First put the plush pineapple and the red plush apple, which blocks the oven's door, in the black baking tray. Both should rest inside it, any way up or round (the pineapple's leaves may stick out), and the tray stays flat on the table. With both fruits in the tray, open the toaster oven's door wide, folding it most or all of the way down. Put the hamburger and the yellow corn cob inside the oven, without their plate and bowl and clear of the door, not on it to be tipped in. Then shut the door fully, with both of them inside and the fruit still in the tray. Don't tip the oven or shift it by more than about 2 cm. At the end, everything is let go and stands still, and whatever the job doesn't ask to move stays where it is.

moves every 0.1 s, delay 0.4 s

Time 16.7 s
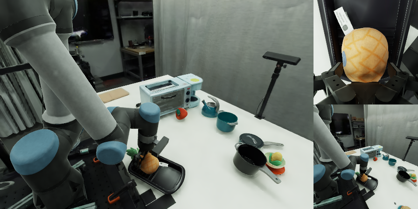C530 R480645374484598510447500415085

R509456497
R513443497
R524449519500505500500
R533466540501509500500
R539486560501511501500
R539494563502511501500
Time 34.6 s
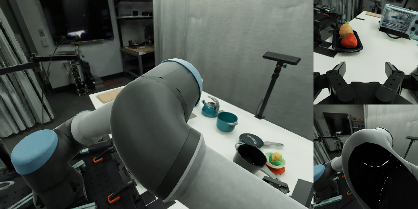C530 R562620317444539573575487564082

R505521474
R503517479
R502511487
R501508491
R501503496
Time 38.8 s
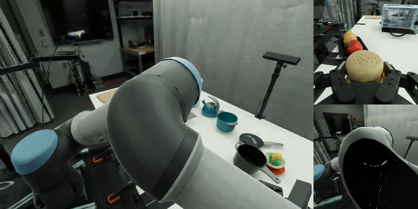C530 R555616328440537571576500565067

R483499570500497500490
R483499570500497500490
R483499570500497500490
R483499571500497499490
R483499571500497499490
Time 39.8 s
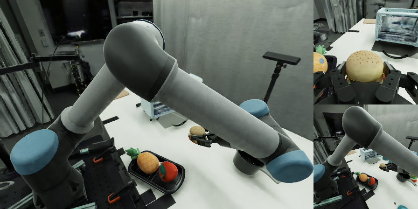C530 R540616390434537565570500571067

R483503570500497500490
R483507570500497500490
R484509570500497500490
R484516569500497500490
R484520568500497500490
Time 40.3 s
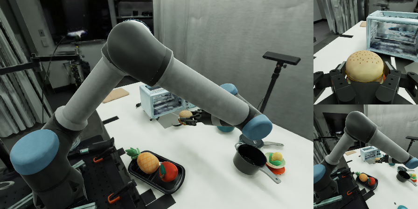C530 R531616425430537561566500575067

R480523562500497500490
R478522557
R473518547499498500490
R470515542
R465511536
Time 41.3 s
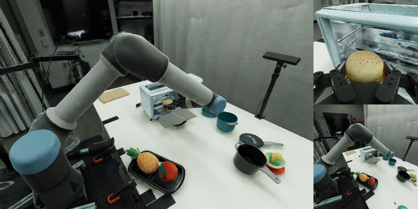C530 R511628474427538556561500579067

R486508511
R490508507
R495505503500500500514
R498505501500500500510
R499503500500500500510
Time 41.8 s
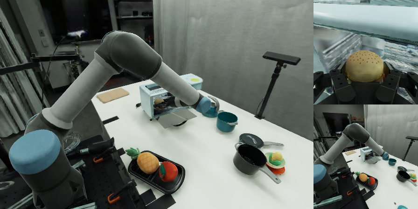C530 R497631485427538556561500579067

R499503499
R500503499
R500502499
hold
hold
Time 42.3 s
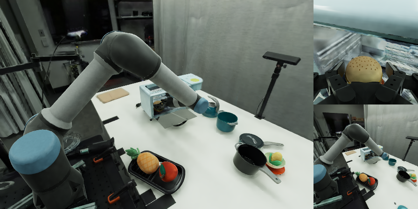C530 R496633486427538556561500579077

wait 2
R510498493
R519496486
R533492475
R540490468
R551486460
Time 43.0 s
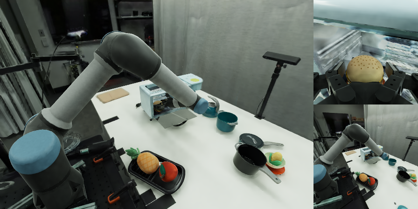C530 R496633485427538556561500579076

R556484457
R559480454496501497500
R557478454493503494500
R555475452489504490500
R554473452487505488500
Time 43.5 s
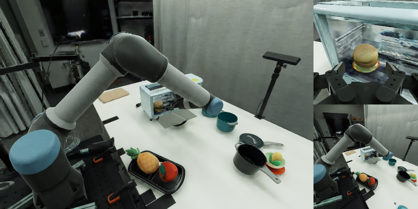C530 R512628473427538556561500579076

R556476451485505487500
R557480450485506486500
R559487449485506486500
R558491448486506486500
R559494448486505487500
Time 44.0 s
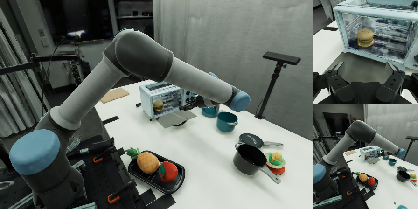C530 R540618449436557553566505575076

R559495447486505486500
R559495448485506486495
R558497447485506487495
R559497447485506487494
R559498447485505487500
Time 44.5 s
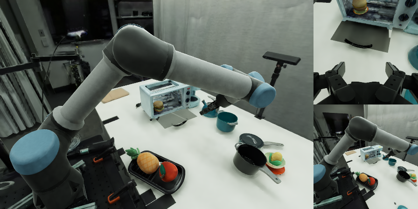C530 R564615428453577543573506568076

R559499448485506487500
R558499447485506487500
R557500447486506487500
R558501447486505487500
R553509452488505489500
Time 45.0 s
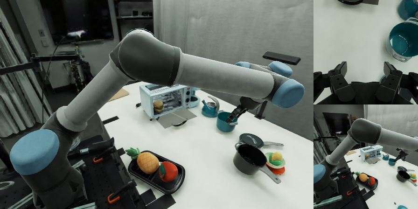C530 R591614404474593526580505560070

R548516456489504491500
R537524466492503494500
R530527473495502496500
R519526482498501498500
R514523487
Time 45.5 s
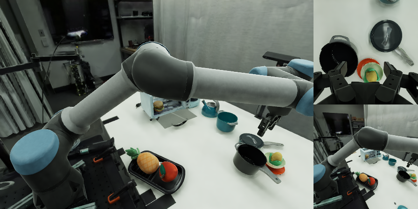C530 R616616381494600506585501552070

R508515493
R506511495
R503504497
R502502498
hold
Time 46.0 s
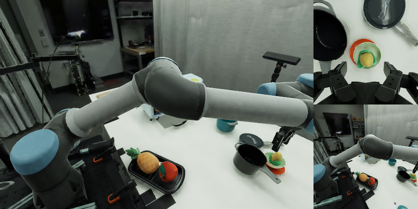C530 R627627370499600500586500551070

hold
R501503500499504500500
R501506500499509500500
R501511500500517500500
R502514501500521500500
R502520501500522500500
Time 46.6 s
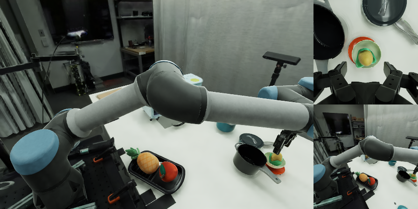C530 R628628370499600500587500550070

R501522501500520500500
R500523501500514500500
R499523501500509500500
R499520501500503500500
R499516501
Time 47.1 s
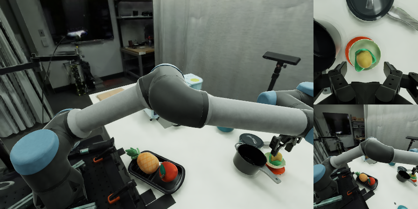C530 R629635370500600500598500522070

R499508501500500501460
R499503501500500501460
R499500501500500501460
R499501501500500500460
R498501501500500500460
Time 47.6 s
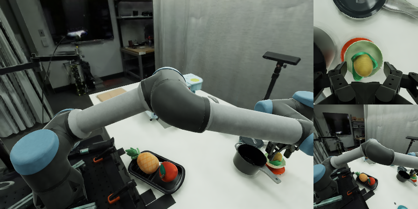C530 R629642370500600500599500514068

R498501501500500500460
R498501501500500501460
R499501501
R499501501
hold
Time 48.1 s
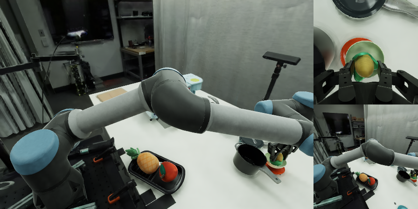C530 R629642370500600500599500514043

hold
R499489501
R499477501
R499454502
R499438502
R488432515505499501490
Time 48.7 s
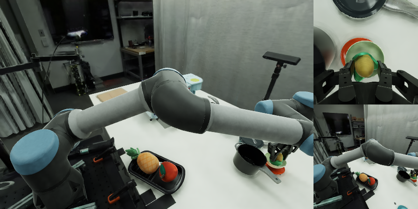C530 R629642370499600500599501514043

R476437527509497502490
R460456545515496504490
R452472552517495504490
R447487558518495505490
R447489557518494505490
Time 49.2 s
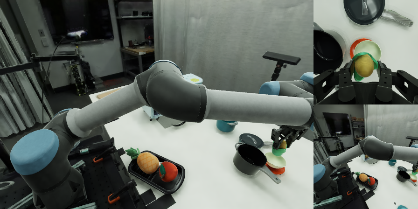C530 R626622372497600503599502515043

R447492557518494506490
R447493557518494506490
R447494558518495505490
R447494558518495505490
R447493557518495505490
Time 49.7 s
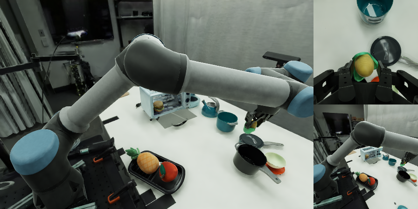C530 R603614396488595528597506524043

R447493557518494505490
R447495557518494505490
R446498557519494506490
R447503556519495506490
R448507555519495506490
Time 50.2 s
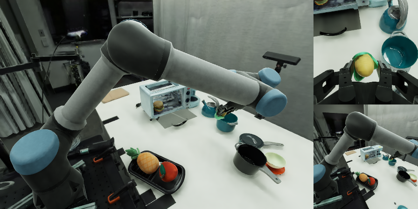C530 R576613424474580554594507534043

R450517553519494505490
R452525551519494505490
R455531549517495505490
R458531548514496505490
R463526546510497504490
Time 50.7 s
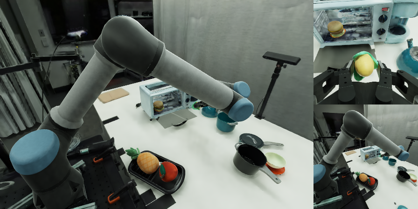C530 R552616449462558572590505544043

R467521544507498502490
R470513545504499501490
R471510546
R473507544
R475507540
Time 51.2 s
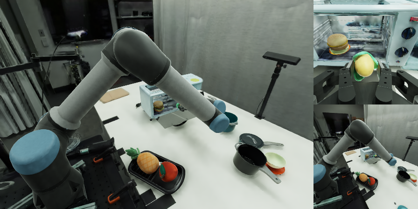C530 R535628468454540579587501550043

R480509532
R485510526
R491509518
R493506513
R497503507501500500514
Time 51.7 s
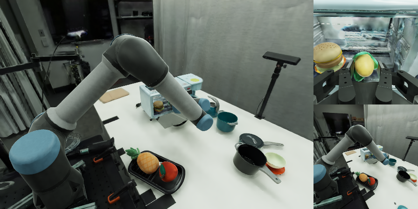C530 R523633487453538580586500550043

R499501503501500500513
R500500501501499500513
R500499501500499500507
hold
hold
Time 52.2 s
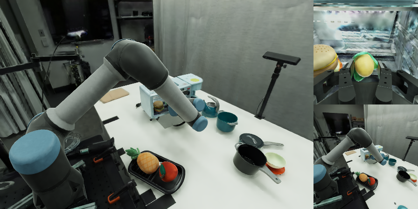C530 R519636494453538580586500550045

hold
hold
R506498491
R511496482
R520493467
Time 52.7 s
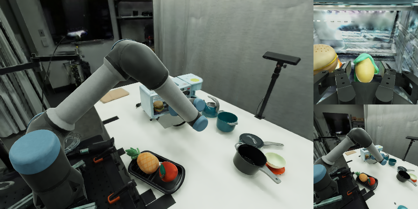C530 R519636494453538580586501551055

R524491459
R531492452500501499495
R533494452499502499495
R540500450497504498477
R546504449496505498481
R548507450495506497467
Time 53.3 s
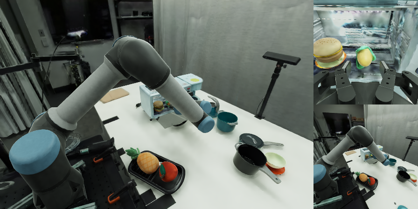C530 R526635482453538580586501551054

R545507454496506497483
R538510460496505498473
R533512466497504499487
R523519477497503499486
R515525485498502499500
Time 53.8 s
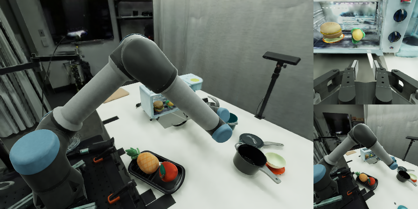C530 R545636460459543581589500545023

R506527494
R503525497
R500518499
R500513499
R500506499
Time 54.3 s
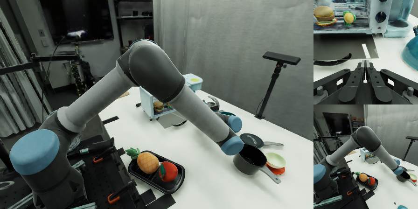C530 R557645449464547581592500540001

R500503499
hold
hold
R496501508
R492501516
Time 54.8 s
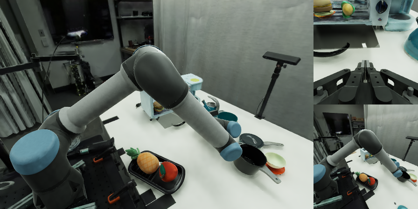C530 R557650449465547581592500540001

R488498522
R487494521
R490481516
R494468510
R496459508
R494458510
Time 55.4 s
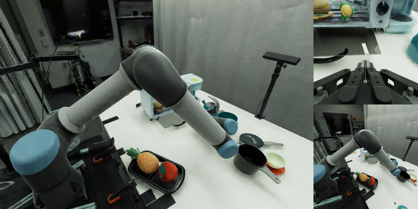C530 R554649455465547581592500540001

R492460515
R490461518
R488464522
R487466524
R485470528
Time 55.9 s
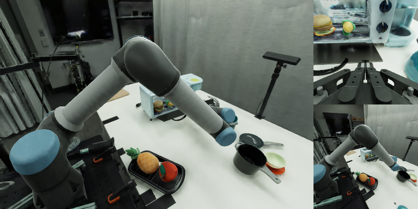C530 R551634460465547581592500540001

R484473530
R484479529
R485483526
R488488520
R491491516
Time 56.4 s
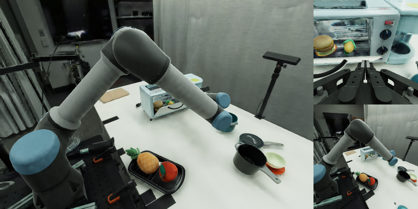C530 R546622469465547581592501540001

R493493513
R493494513
R493495512
R494496512
R495497511
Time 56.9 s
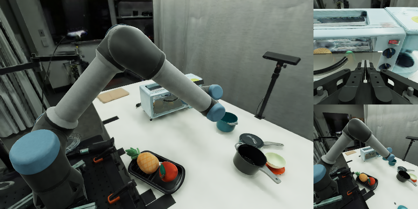C530 R541616479465547581592501540001

R495498510
R497499506
R498500503
hold
hold
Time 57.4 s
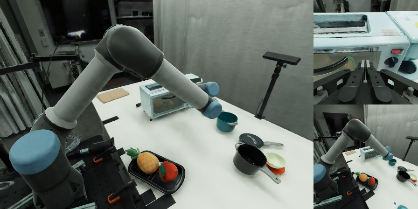C530 R538615484465547581592500540001

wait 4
R504496492500500500524
R508491483500500500524
R514486472500500500540
R516484468500500500540
R515485470500500500540
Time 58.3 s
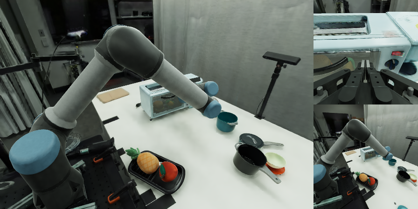C530 R538615484465547581592500540002

R512486476500500500539
R509490484500500499533
R507492489500501499520
R504495494500501499507
R502496497
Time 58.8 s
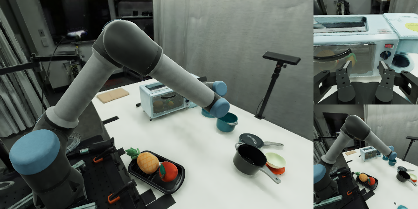C530 R544610473464547581592501540059

R501497498
R501497499
R501497499
R500497499
R500498499
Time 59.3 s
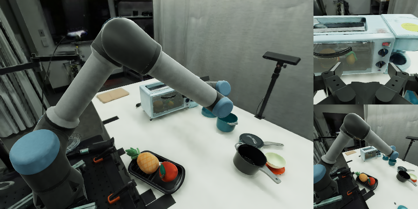C530 R546608470465547581592501540085

hold
hold
hold
hold
hold
hold
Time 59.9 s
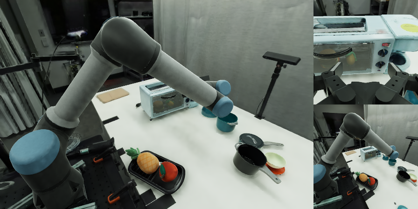C530 R546608470465547581592500539085

hold
hold
hold
hold
hold
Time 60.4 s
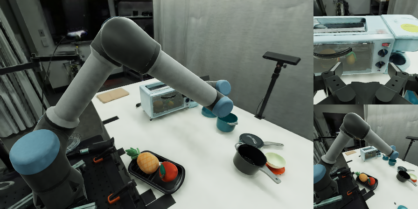C530 R546608470465547581592500539085

hold
hold
hold
hold
hold
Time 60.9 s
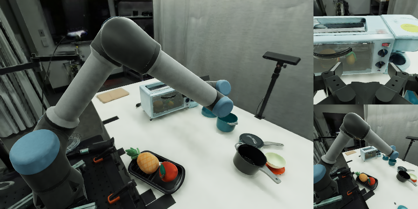C530 R546608470465547581592500539085

done
